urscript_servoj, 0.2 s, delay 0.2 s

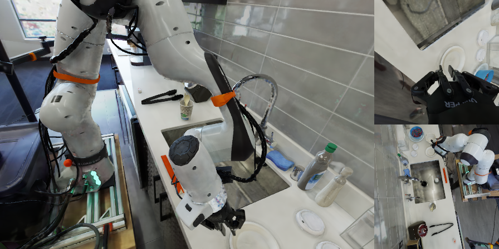R joints -9 21 -33 -136 90 164 -5, 367 -402 241, 39 -19 -90, 77 -47 43, 26. Camera 123 -592 803, 34 75 -57, 93 -37 6
servoj([-0.1635, 0.3608, -0.5776, -2.3774, 1.5791, 2.8581, -0.0811])
rq_move(180)

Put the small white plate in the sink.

servoj([-0.1598, 0.3741, -0.5795, -2.3533, 1.5630, 2.8844, -0.0692])
